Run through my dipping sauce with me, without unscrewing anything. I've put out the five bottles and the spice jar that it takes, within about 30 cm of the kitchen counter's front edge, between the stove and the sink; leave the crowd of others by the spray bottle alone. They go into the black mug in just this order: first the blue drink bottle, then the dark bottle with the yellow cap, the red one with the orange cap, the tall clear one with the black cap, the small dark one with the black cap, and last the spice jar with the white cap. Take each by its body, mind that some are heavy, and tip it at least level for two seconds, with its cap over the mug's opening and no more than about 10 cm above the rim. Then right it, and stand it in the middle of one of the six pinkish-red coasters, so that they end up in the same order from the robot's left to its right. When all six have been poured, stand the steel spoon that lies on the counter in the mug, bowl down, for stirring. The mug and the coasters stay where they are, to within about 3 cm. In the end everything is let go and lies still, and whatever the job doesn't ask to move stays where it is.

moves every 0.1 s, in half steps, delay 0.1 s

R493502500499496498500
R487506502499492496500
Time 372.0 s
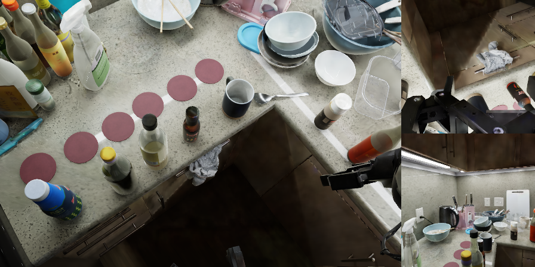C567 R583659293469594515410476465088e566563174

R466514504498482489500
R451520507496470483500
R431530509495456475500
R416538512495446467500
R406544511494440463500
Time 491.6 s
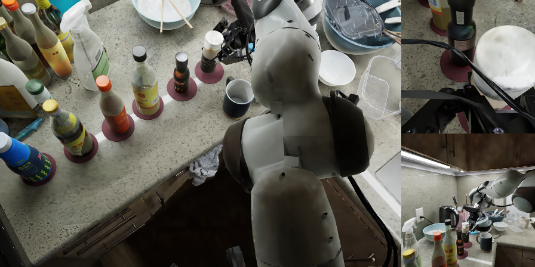C567 R518694388427564479472499596042e545613292

R513546508502494492490
R510530508501496494490
R508520509501496494490
R508516509501498494490
R509514506
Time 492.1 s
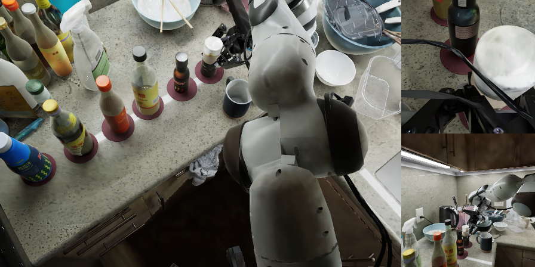C567 R519699388428565477469499595042e545617293

R509516506
R508516504
R505514504
R502508503
R501508502
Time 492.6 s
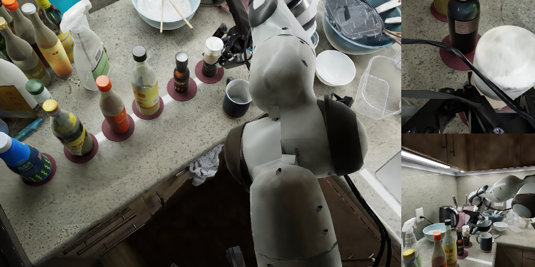C567 R520700389429567477468499595042e546618293

R501506502
R501506502
R501506502
R501506502
R501506502
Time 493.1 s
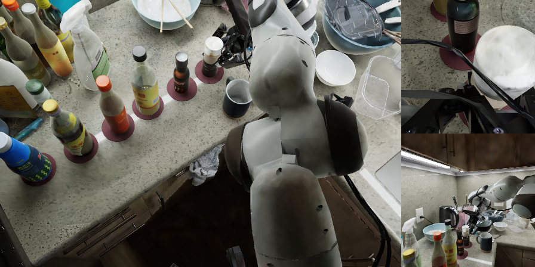C567 R520700389429567477469500595042e546618293

R501506502
R501506502
R501506502
R503506501500500500530
R503504501502500499530
R509498503502500499530
R512486499500498500523
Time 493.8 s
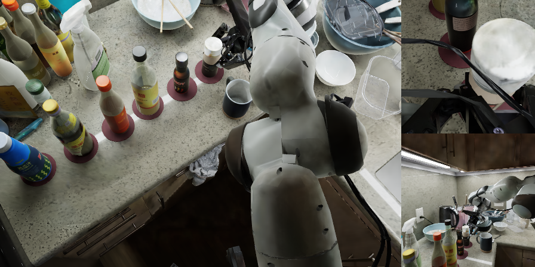C567 R521701389430567477469500595053e547619293

R528460502501498502514
R543438507499500503506
R559426508498506504500
R569418506496512505500
R567426498497512502500
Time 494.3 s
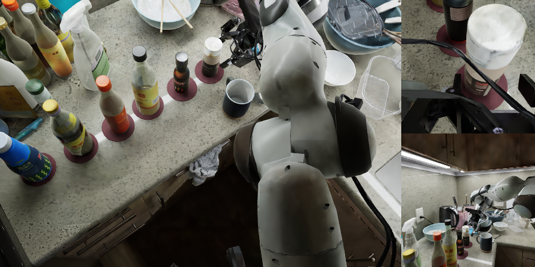C567 R528698393430568481472498596072e551619293

R555430489496512501500
R550436471499508491500
R550442453500506483500
R568448427505506468500
R584454406509506457500
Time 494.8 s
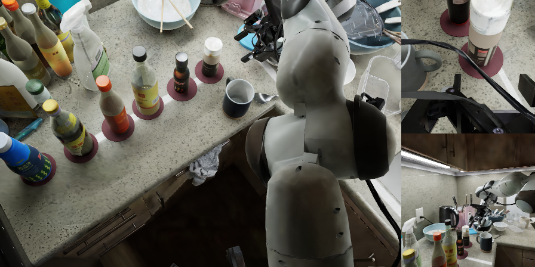C567 R544692393434574486479500598072e553613292

R594472382513504448468
R597488361514504447468e384334398
R596516357513502448471e395360400
R592538357511502452480
R583554378508502458489
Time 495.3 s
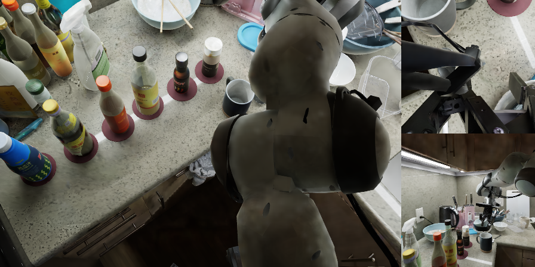C567 R567692383470595495481499598046e536595283

R580560401507502461500
R567556432506500469500
R562548455504500473500
R549534469501500480500
R536522475500498486500
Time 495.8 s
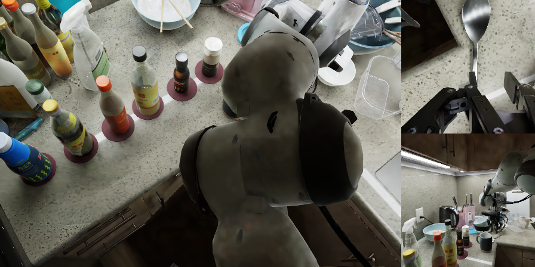C567 R582704374496600501483499599039e527592279

R521508474498498494500
R509496474
R502488474
R499486477
R497486475
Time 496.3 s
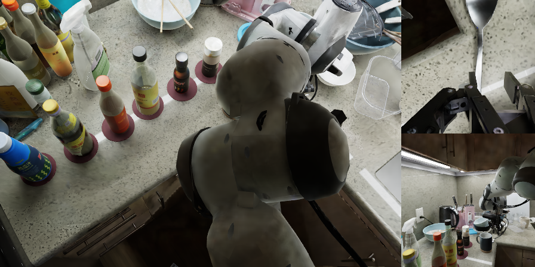C567 R586707374501600501483500599039e525595280

R496486476
R495488475
R491492477
R489494481
R488494489499502506500
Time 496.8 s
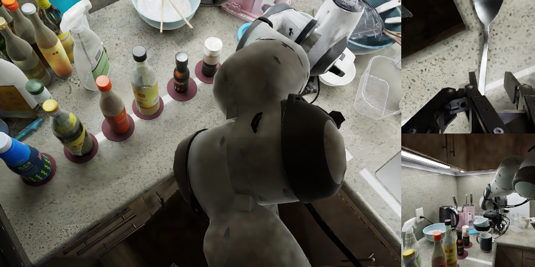C567 R587706372503600500482500598039e524595279

R489494495
R493494500
R497496502
hold
hold
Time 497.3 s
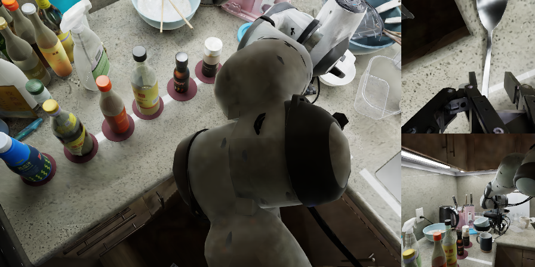C567 R585705370500600500482500598039e524593278

R501504502
R501504502
R501504502
R502504503
R502504503
R502504503
R502504503
R502512503
R501522504
R501538504
R503550505
R506556505
R511556509
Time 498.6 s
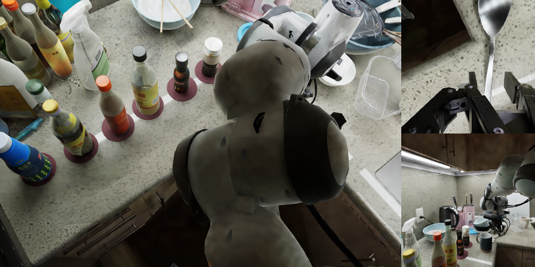C567 R584709369499600499483501599039e524594279

R513548513
R513538515505498497500
R512526518505496497500
R512516518505496497500
R511514517503496498500
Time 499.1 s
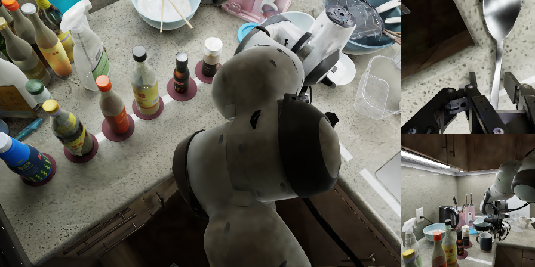C567 R584715369499600498484501599039e524597280

R511514517503496498500
R511514517503496498460
R510514515503496498460
R511514512502498496463
R511516505501498497472
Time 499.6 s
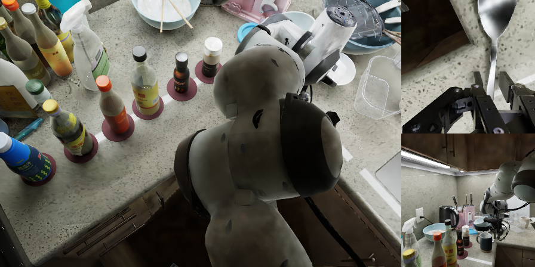C567 R584715370499600500484500599023e525598281

R507510500499498496481
R507510500499498496490
R506510498499498496491
R506510498499498496491
R506510498
R506510498
R506510498
R504510499
R503496498
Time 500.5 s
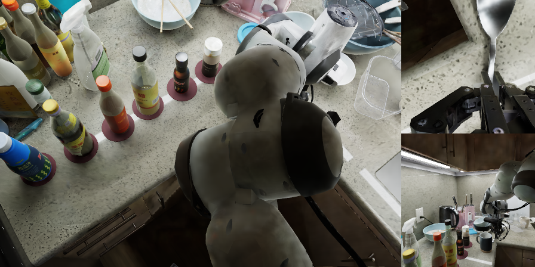C567 R585715371499600500483499599010e525598281

R503480498
R502460496
R502440496
R502424496
R497414495
R489422491e508448473
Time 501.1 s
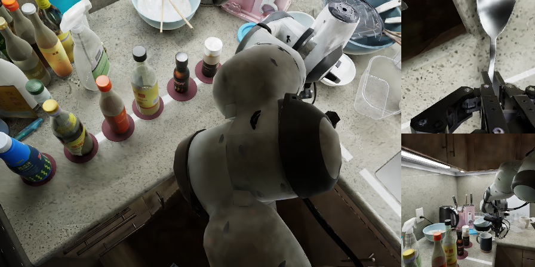C567 R587711372502600501482499598010e524597280

R485432486496502505491e509450474
R484446484497504507491
R485458481496506508491
R488466479495506506491
R488468479495506506491
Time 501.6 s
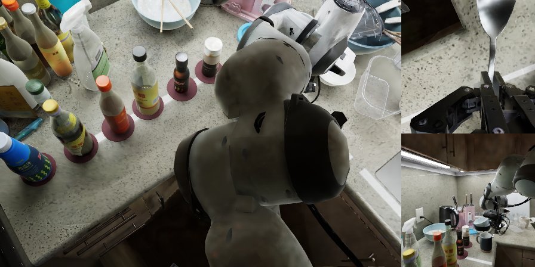C567 R586705373502600502480498598010e525594279

R488468479496506505491
R489468481496506505491
R490470482496504505491
R490478485
R492488491
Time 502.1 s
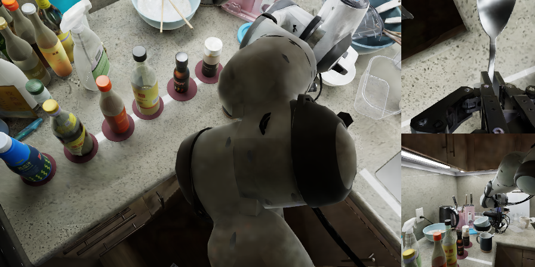C567 R586702371501600500482500598010e525592278

R494498495
R499504498
R503506501
R504504502
R505504504
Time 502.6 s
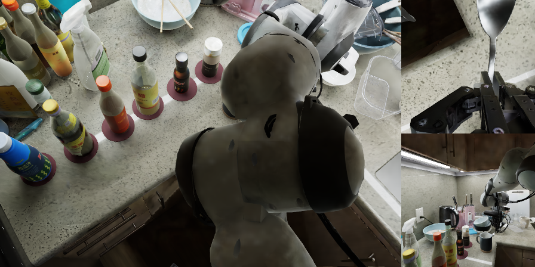C567 R584701370499600500483500599010e525590276

R506504505
R506502505
R506502505
R506502505
R506504505
R503504505
R503504505
R503502505
R502500506
R502500506
R501500504
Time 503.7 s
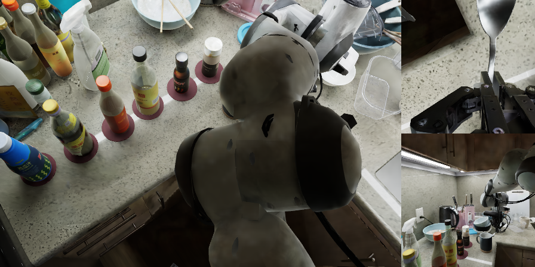C567 R585702370500600500483500598010e525590277

hold
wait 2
R502490503503500498491
R506480505505498494491
R511450509510494483491
R512426511516490474491
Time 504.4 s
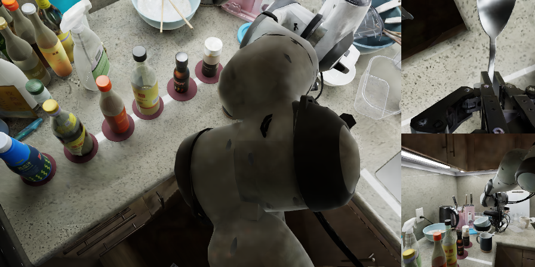C567 R587700372503600502482499598010e524590276

R501398509523484463491
R489380502528480456491
R467372491532476451491
R450374481534474450491
R434388467534472450491e412456368
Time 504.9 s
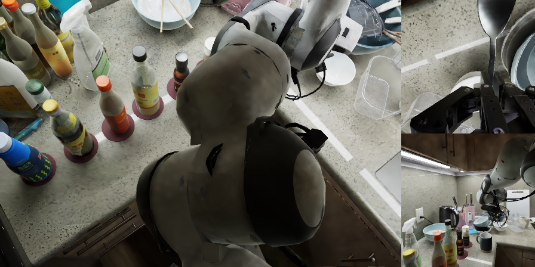C567 R588678379530593521469488594010e512587265

R426400459532472451491e412474368
R417418450532472451491
R414428445534470450491
R413442441533470446491
R413452436534472443491
